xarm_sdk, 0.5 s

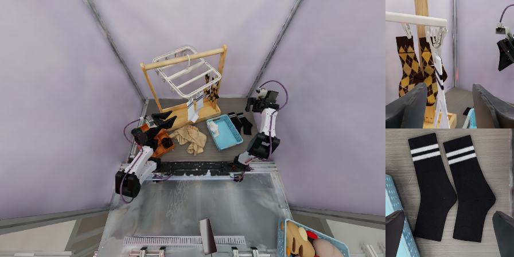R 385 -430 251, 75 1 -66, 0 -100 -1, 84. L 237 144 393, 50 -67 54, -80 -60 0, 42. Camera -188 4 950, 50 2 -86, -1 -100 -3
right.set_servo_cartesian([384.5, -430.4, 250.8, -178.7, -48.5, -1.2])
right.set_gripper_position(813)
left.set_servo_cartesian([237.3, 143.6, 393.1, -0.2, -57.2, 127.1])
left.set_gripper_position(406)

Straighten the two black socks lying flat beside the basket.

right.set_servo_cartesian([385.1, -429.2, 256.6, -179.4, -49.5, -0.5])
right.set_gripper_position(820)
left.set_servo_cartesian([237.0, 143.3, 393.2, -0.3, -57.2, 127.1])
left.set_gripper_position(410)
